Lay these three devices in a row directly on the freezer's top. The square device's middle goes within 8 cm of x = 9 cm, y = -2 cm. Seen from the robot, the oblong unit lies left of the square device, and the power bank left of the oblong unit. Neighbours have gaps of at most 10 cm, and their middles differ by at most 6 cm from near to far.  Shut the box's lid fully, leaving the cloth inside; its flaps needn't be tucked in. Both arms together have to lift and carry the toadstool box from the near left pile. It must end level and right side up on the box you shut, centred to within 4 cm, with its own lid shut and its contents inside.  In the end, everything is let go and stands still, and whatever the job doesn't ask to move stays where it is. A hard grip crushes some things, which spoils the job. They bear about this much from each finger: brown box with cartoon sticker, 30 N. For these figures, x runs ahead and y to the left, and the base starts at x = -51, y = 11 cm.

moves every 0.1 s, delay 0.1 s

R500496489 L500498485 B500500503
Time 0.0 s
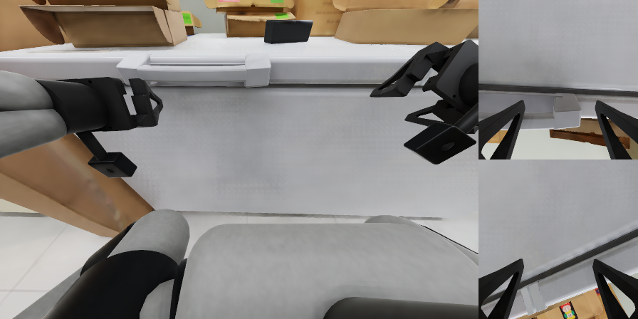C546 R575528317497562578413460529090e615559230 L448527318502537593400505500089e416566227

R499492478 L501497471
R499489471 L498497463
R501492480e497509501 L497501477e507510496
R500479487e503491506 L498483480
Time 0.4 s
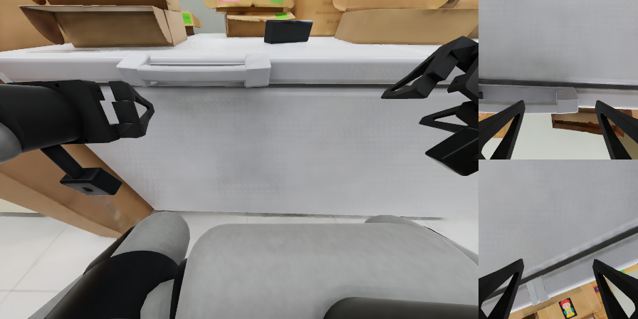C546 R575526310498563578413460530090e614559228 L449525308502537593400505500089e418567224

R498464491503498501500 L500465477
R497472492500499500500 L501472484
R497471498500499500500 L502465496
R499476498498501499500 L501473500
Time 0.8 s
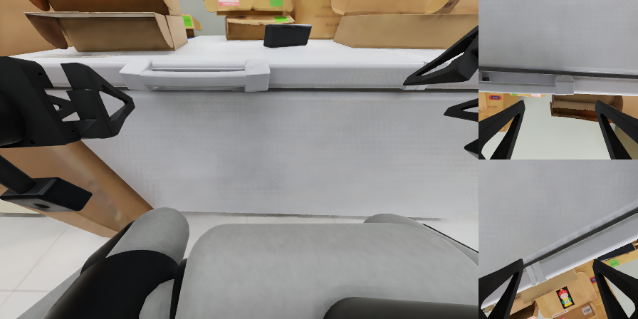C546 R575519307496561579413459528090e615558229 L448519300501537593400505499089e417566226

R499465499500500501500 L501460501
R499474498499500499500 L501473501
R499464498 L501460501
R498457501501499501500 L501449501
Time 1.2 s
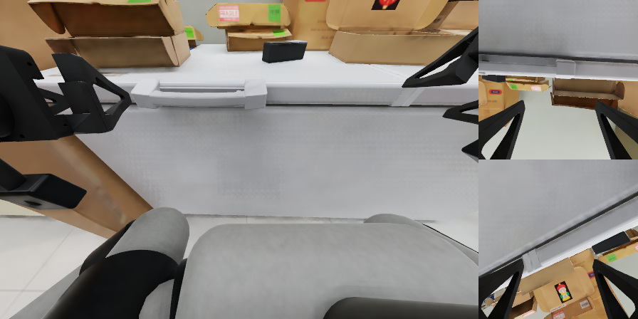C547 R579524307496561579413459527090e620563230 L452522298500536593400505498089e421569225

R499465499499500500500 L501460501
R498464500500499500500 L503459503
R498474498498501499500 L502473502
R499465499500500500500 L501460503498500499500
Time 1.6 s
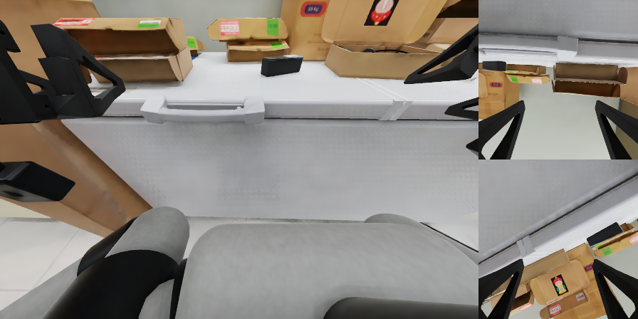C545 R576517306496561579413458527090e616556229 L449511298501536593400505499089e415559228

R498475498498500498500 L501473502
R500466502499499500500 L499463511492499499500
R500475501497500499500 L500476510493499499500
R501466504499499500500 L500466516490498498500
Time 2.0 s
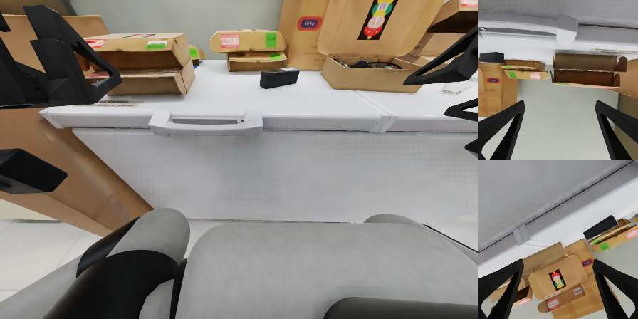C546 R571520310495561579413459527090e611559233 L443512303500540592400506497089e409559233

R499476502497500498500 L500479511492499498500
R502469510496499500500 L497475521489498497500
R503477508494500498500 L498487514490497499500
R503470514495499499500 L499482522489498497500
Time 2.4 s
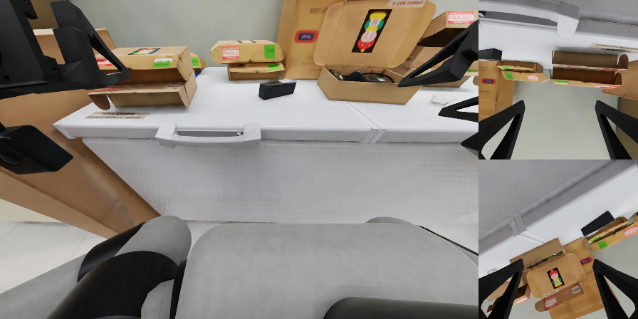C546 R573518311495564576413460528090e613554232 L444510309500549587400509496089e408550235

R502479508493500497500 L498487513489497499500
R503476515494498498500 L497486520489497497500
R503484509492499497500 L498491511489497500500
R504480517493498498500 L498489518490497498500
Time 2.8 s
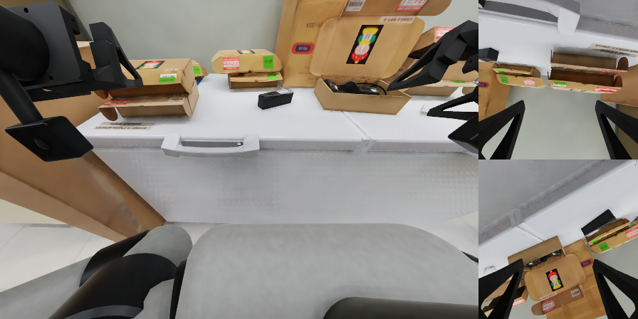C546 R578525315495570571412463531090e617553233 L447519315500559581401511492089e410551237

R501485510493499497500 L497491511489497500500
R501484509493500497500 L498492510489498500500
R502482515494499498500 L497490517490497497500
R505483513492499498500 L498491514491497498500
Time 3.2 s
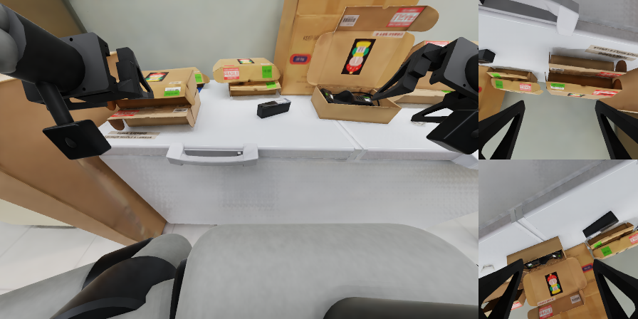C546 R582529317496576565411468532090e621550232 L448525317499567575401512488089e413549235

R501489506494499498500 L499493507491498501500
R502488512494498498500 L498492512491498499500
R504486511494499498500 L497492511490498500500
R503487509495499498500 L498493509491498500500
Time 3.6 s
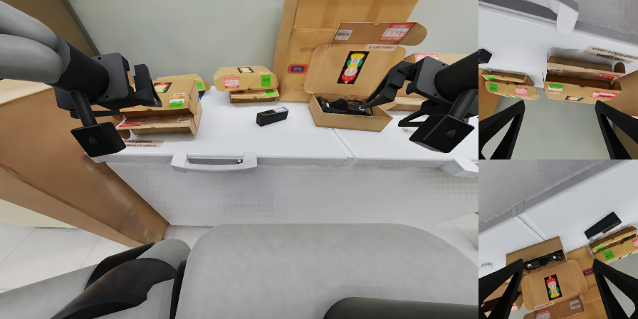C547 R580538319496581558410472533090e618551233 L444534319498574568402512484089e409550234

R502484515494497498500 L498489514491497498500
R503485513493499498500 L497491512489497499500
R504481519494498499500 L498487519490498497500
R501482510494498497500 L498486511493498499500
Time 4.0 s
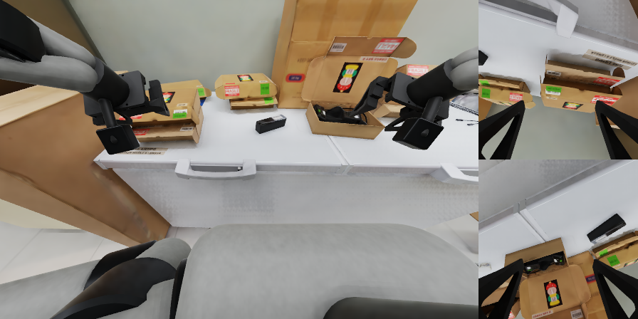C546 R582546328496586551409476534090e620551241 L444543328499581558403513480089e409550242

R503487507496500498500 L499490505493498501500
R498488501498499497500 L501493500494499502500
R504480512494499499500 L497490511489497499500
R506480520491498499500 L496489520489496496500
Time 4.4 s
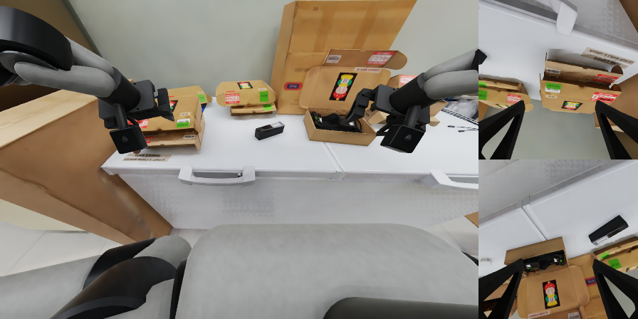C547 R584554330498589545407481533090e622550244 L444550329498586551404512476089e410549242

R503481514494499499500 L498483512492497500500
R500476511497498497500 L500481509493498501500
R499483507498498498500 L499491506493499500500
R502487510496499499500 L498490508494498500500
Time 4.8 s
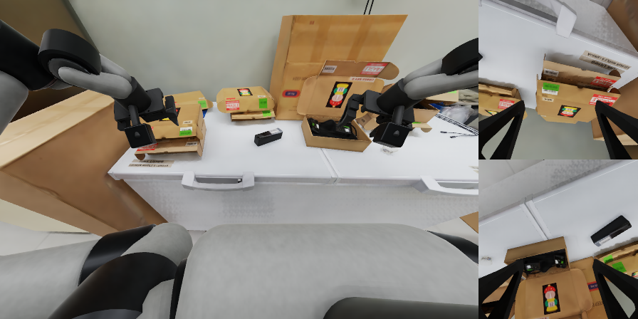C546 R587555338499593537407485534090e623544251 L445554338499591541405511472089e410544252

R502489510496499499500 L499490508494499500500
R503489511495499499500 L499493509493498499500
R500489509496498498500 L498493508494498499500
R500490508 L500494506495499500500
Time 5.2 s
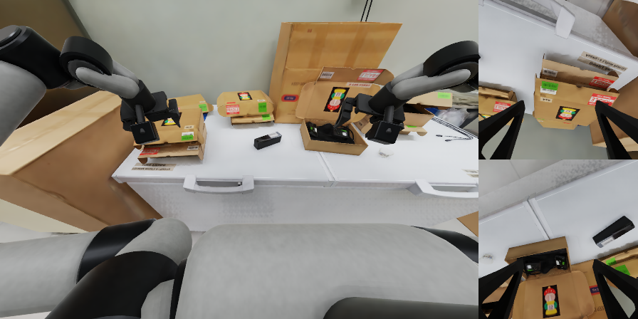C546 R585559337500595530407489534090e619541251 L439557337499594533405510469089e406540250

R499488506499498499500 L501492504497499500500
R499489506 L500493504497499499500
R499492506498499500500 L501497504496499499500
R499494505497499500500 L500497504496499500500
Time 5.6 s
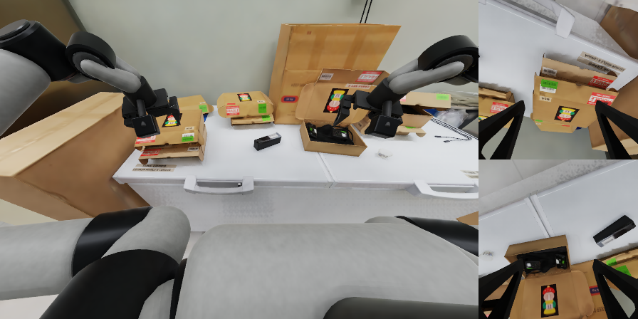C546 R587561344500596528406491533090e622541258 L442559342499596529406509467089e408540256

R499495503 L500499502497499500500
R498493501 L501498501
R498496500
R498497500 L502502499
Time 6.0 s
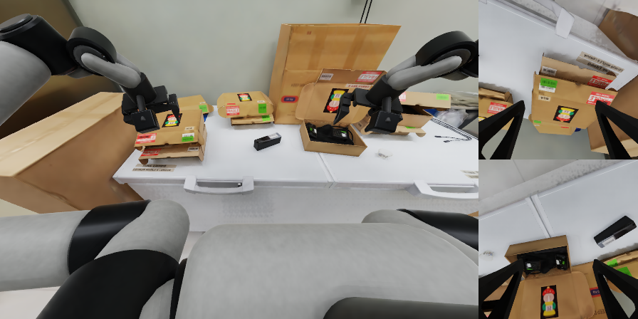C546 R588560345500597526406492533090e622538260 L441558344499596527406509466089e408537258

R499498499 L502502499
R498498499 L502502499
R498498500 L501502499
hold
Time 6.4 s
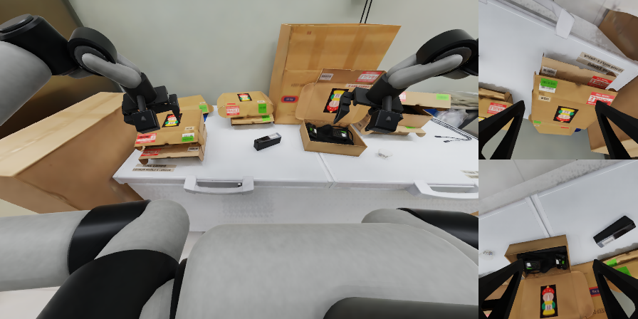C546 R587560345500597526406492532090e622537260 L441558344499596527406509466089e408537258

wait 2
B504498500
B509496499
B513494499
B516492499
B517491499
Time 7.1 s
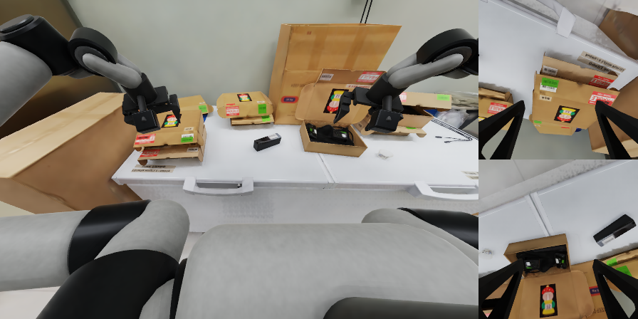C546 R587557343501597526406492533090e621535259 L441556343499596527406508467089e407535258

B517491499
B517491499
B517491500
B516491500
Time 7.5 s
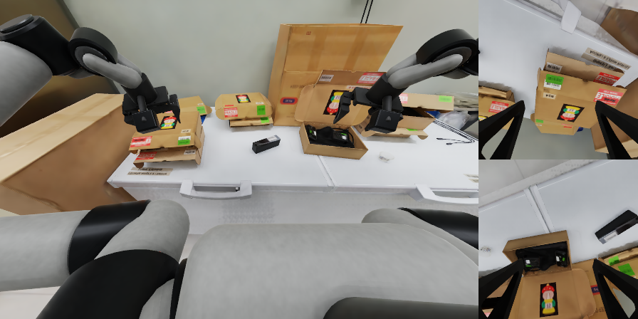C546 R592561346501597525406492533090e626539261 L446560345499596527406508466089e412538259

B516491499
B516491499
B517491499
B517491499
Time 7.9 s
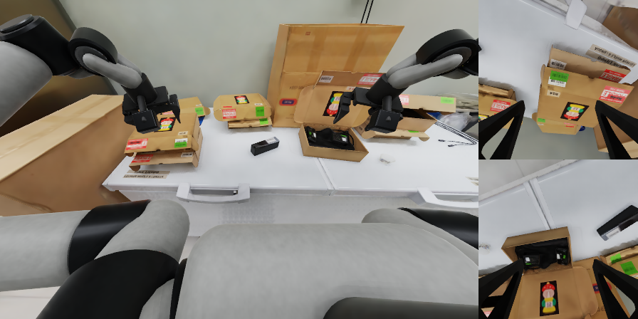C546 R588558343500597525406492532090e623536259 L442557342499596527406508466089e409535256

B517491499
B517491499
B517491499
B517491499
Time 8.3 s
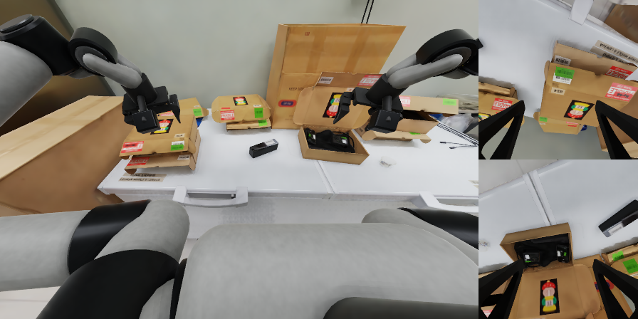C546 R589557344501597525406492533090e622535259 L443556344499596527406508467089e409534259

B517491499
B517491499
B517491499
B516491499
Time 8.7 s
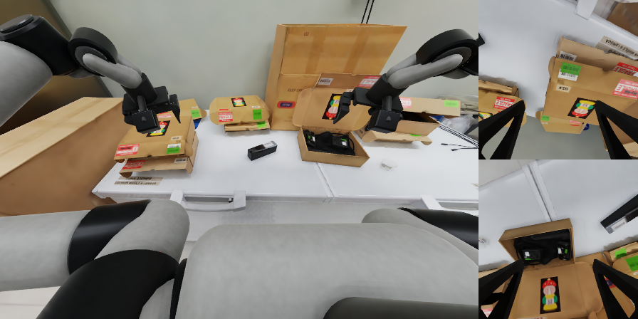C546 R588559343501597525406492533090e622537258 L442558342499596527406508466089e408536257

B516491499
B516491499
B517491499
B517491499
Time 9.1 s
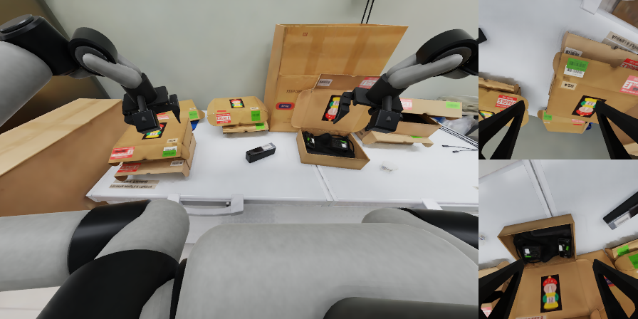C546 R588564345501597525406492534090e621541260 L442563346499596527406508468089e407541262

B517491498
B517491499
B517491499
B517491499
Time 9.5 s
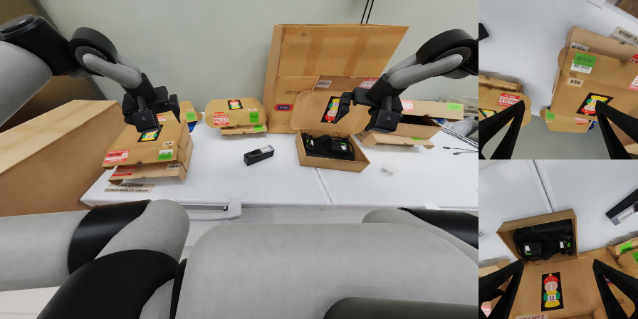C545 R582559344501597525406492533090e616537259 L436558343499596527406508466089e403536258

B517491499
B517491499
B516491498
B516491498
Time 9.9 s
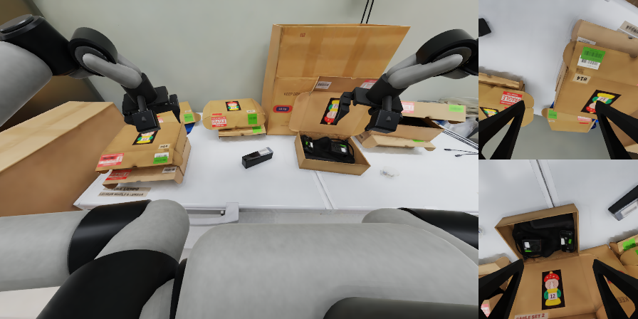C546 R586559342501597525406492533090e620536257 L440558342499596527406508467089e406536257

B512493499
B508495500
hold
hold
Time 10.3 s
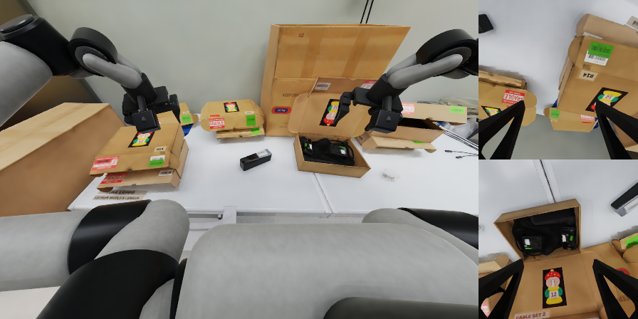C546 R586558343500597525406492532090e620535258 L440557341499596527406508466089e407535255

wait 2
R504505503
R508510506
R519524515499502498500
R528536522498503498500
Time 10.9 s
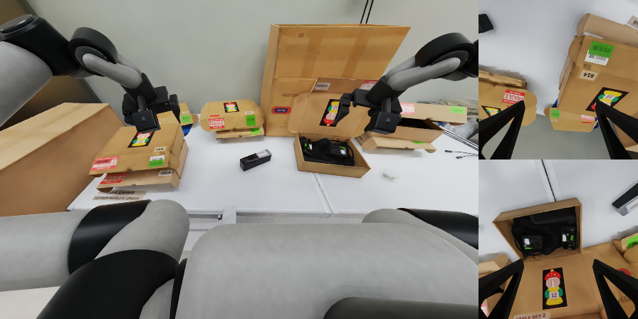C546 R587560344500597526406492532090e620536259 L440557341499596527406508466089e407535255

R534546526498503497500
R536548527498502497500
R536549528497502497500
R535549528497502497500e490488527
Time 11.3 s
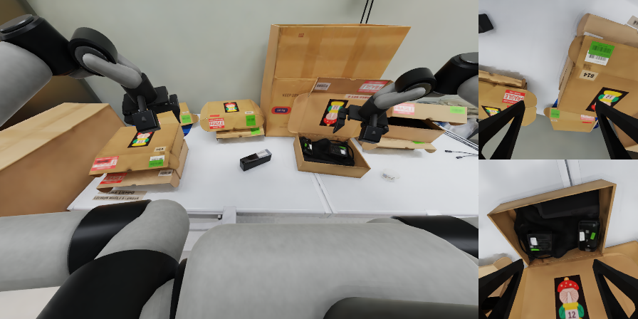C546 R601577355504597524407495536090e619535264 L440557341499596527406508466089e407535255

R532546526498502497500e488488529
R530540524498501496500
R522527522
R517525516499500497500
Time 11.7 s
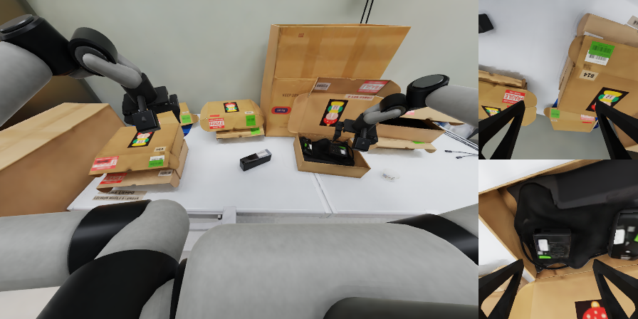C546 R614594365508597522408498539090e614532275 L440557341499596527406508466089e407535255

R512522508e489492518
R509516504e491488514
R504501505
R498492508
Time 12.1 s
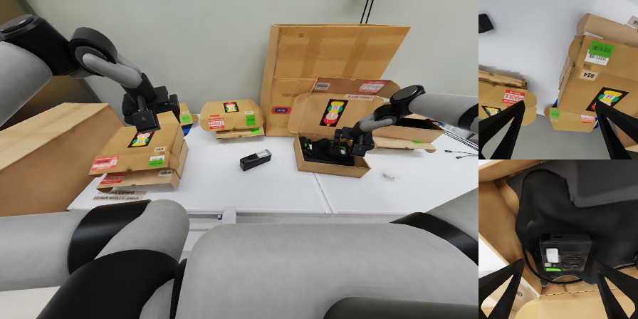C546 R619603367509598519408501540090e611531281 L440557341499596527406508466089e407535255

R501495504
R502498502
R501498502
R500498501
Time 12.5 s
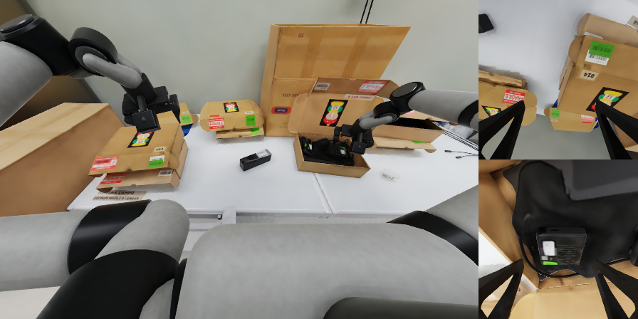C546 R618602368510598520408501539090e610530282 L440557341499596527406508466089e407535255

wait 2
R501502501
R501505502
R500507502e495493507
R499507502e494491508
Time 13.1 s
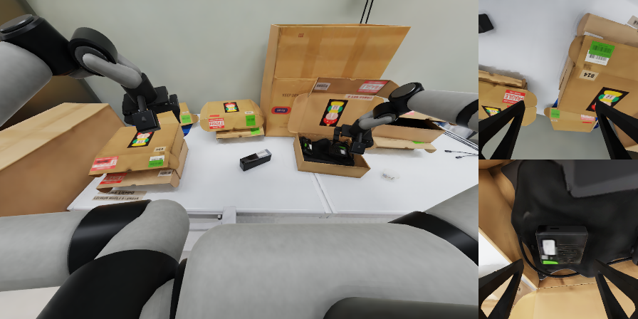C546 R619603369510597521408501539090e610530282 L440557341499596527406508466089e407535255

R501506501
R500505502
R500507501
R502508501e493494508
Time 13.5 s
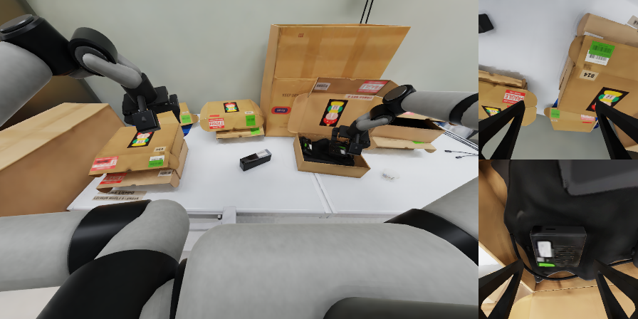C546 R618604371510597521408501539090e608529285 L440557341499596527406508466089e407535255

R501509500e492492509
R501506500
R498504502
R500506501
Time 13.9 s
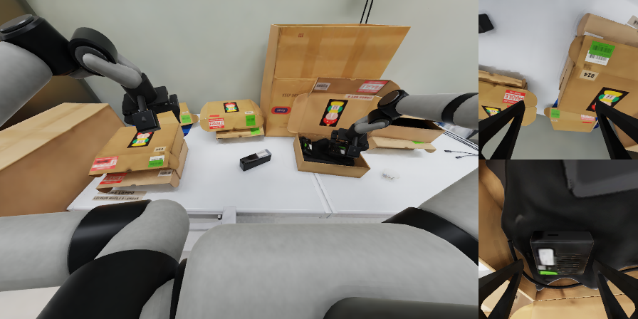C546 R619608371510597521408501539090e606528287 L440557341499596527406508466089e407535255

R501508500e493497508
R501509500e492496509
R502507500
R499506502
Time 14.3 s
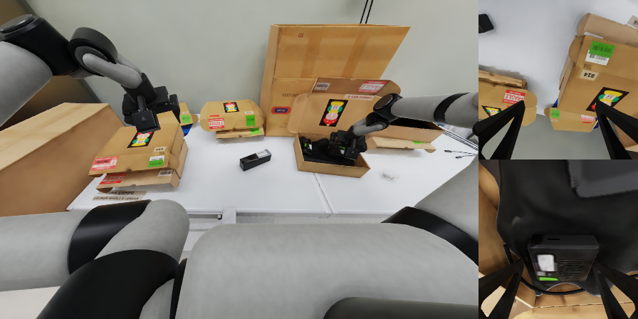C546 R619611371510597521408501539090e604527289 L440557341499596527406508466089e407535255

R501507501
R500509499
R500505499e495499505
Re496497504
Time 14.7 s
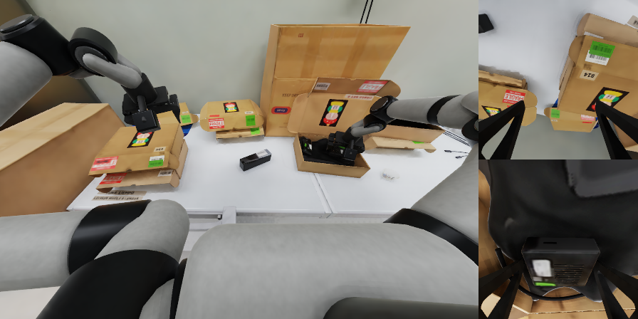C546 R619613372510597521408501539090e603528290 L440557341499596527406508466089e407535255

R501500498
hold
hold
hold
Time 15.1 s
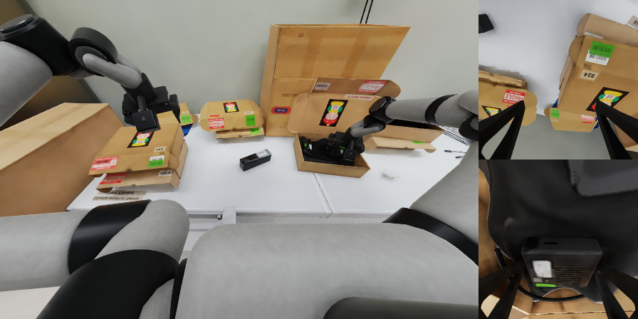C546 R620613372510597521408502539090e602528291 L440557341499596527406508466089e407535255

hold
R501500499499501501494
R500500499499501501494
R500499500500501500488
R500500499500500500488
R500500499499500500488
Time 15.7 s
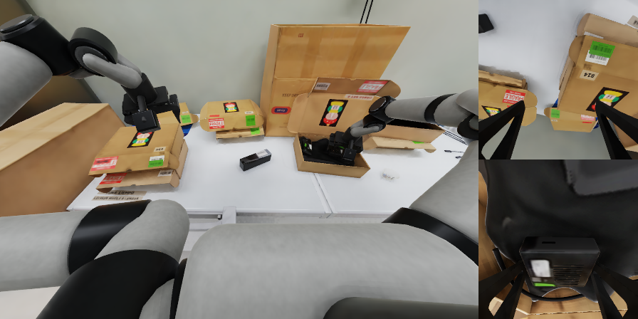C546 R619613372510597521408501539077e602528291 L440557341499596527406508466089e407535255

R501499500500500499488
R502499500500501500488
R500500500500500500494
R499499501500500500494
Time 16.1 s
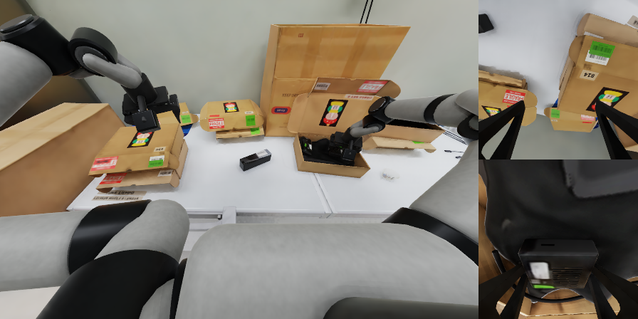C546 R619613372510597520408501539071e602528291 L440557341499596527406508466089e407535255

R500491499500500500494
R499484498500500500504
R497464498
R496451497
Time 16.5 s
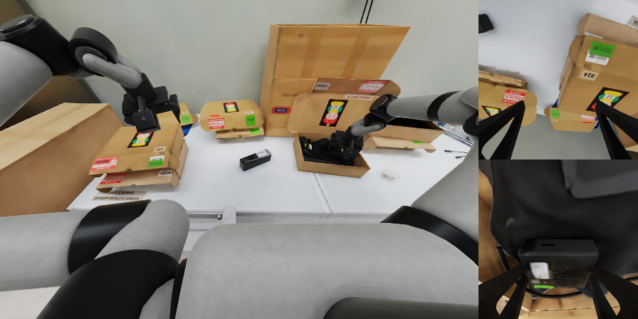C546 R618610371510598520408502539071e603525290 L440557341499596527406508466089e407535255

R483454493502498500500
R471464490502496500500
R454482483501494501500
R448491479501494500500
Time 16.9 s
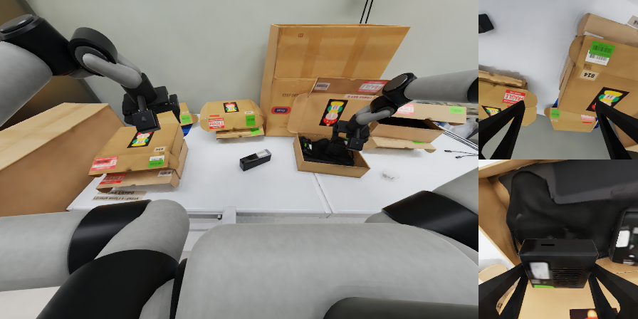C546 R610596367509597520406502535071e605514283 L440557341499596527406508466089e407535255

R439494477501492501500
R438493478501492501500e509494482
R438493478501492500500e507498487
R435494477501491501500
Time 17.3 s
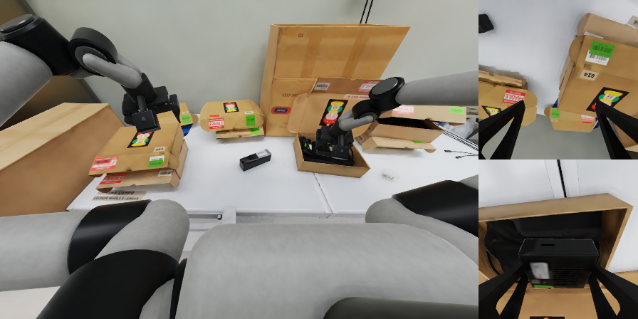C546 R587596356507598520403502525071e608509276 L440557341499596527406508466089e407535255

R437494477501491500500
R437494478502492500500
R438496477501492499500e491494507
R438498475500491499500e488495511
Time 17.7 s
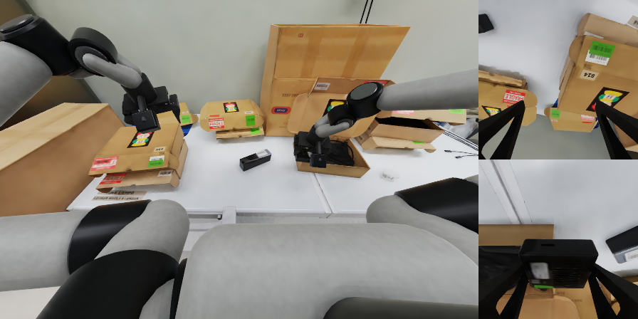C546 R560595347503597522401500514071e607507275 L440557341499596527406508466089e407535255

R443502476500492499500
R449505476499493499500
R460512482499494499500
R470517487500495499500e491511517
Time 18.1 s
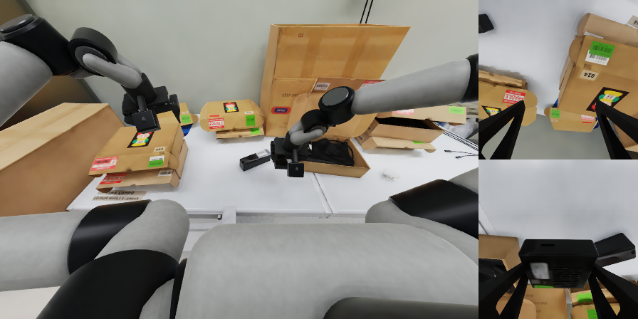C546 R539595338501597523400501503071e601505280 L440557341499596527406508466089e407535255

R481533490e498526519
R488544493
R496546497
R498539498e500528514
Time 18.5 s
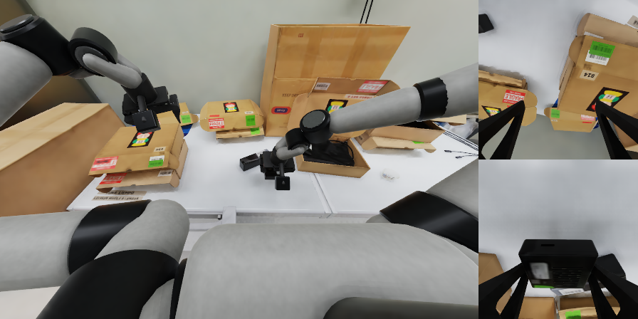C546 R532609334501597522400501500071e598512287 L440557341499596527406508466089e407535255

R499525502e503523508
R499518501
R499509502
R499506504
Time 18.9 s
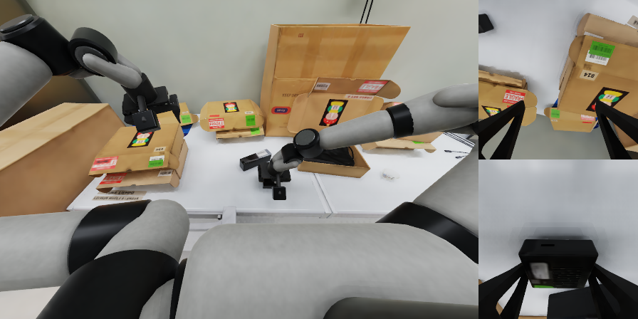C546 R531619333501598521400501500071e598519291 L440557341499596527406508466089e407535255

R499503502
R499500502
R500499503
R500499503
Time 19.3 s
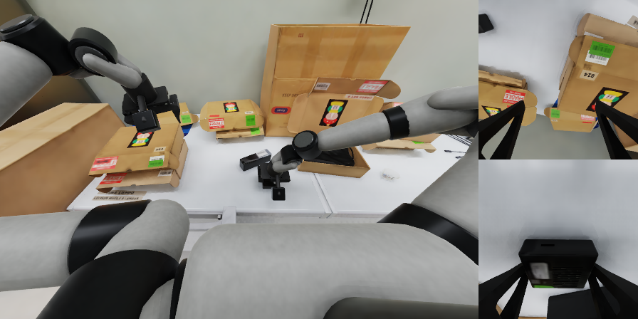C546 R531620334501598522400501500071e597520292 L440557341499596527406508466089e407535255

R500498503
R500498502
hold
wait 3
R500499500500499500519
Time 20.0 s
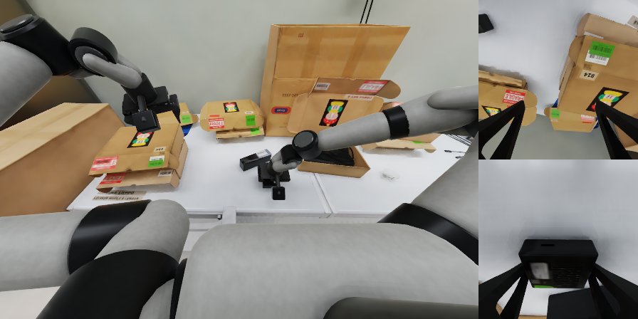C546 R531620334501597522400501500071e597520292 L440557341499596527406508466089e407535255

R500499500500499500519
R499500499499500500514
R499500499
hold
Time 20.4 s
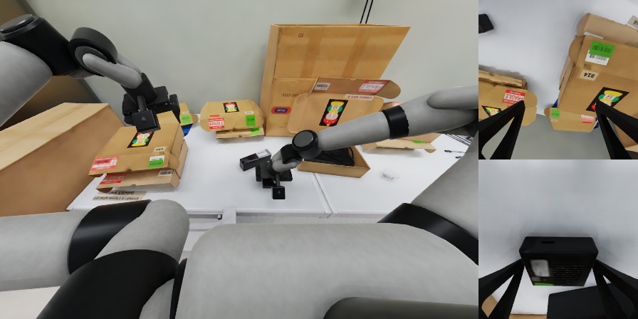C546 R531620335501597523400502500089e597520292 L440557341499596527406508466089e407535255

hold
hold
R500492497
R500484496
R500466493
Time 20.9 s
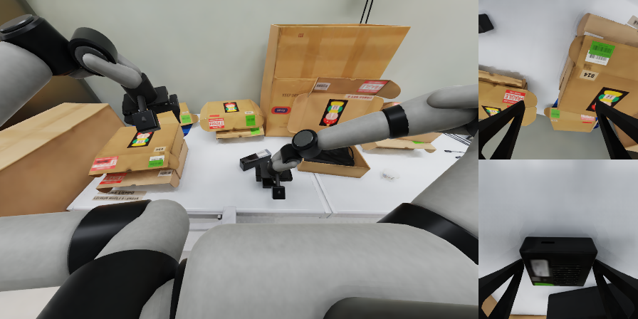C546 R531619334501598522400501500089e598519291 L440557341499596527406508466089e407535255

R499451491
R505447496502500501500e521490471
R511452502502501502500e525501470
R523469512501504504500
